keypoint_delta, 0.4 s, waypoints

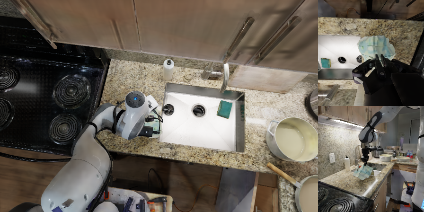R -91 969 220, -2 100 0, -99 -2 12, 14. Camera 1131, 0 95 30, 100 0 0

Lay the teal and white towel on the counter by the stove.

R411577493492499501519501498
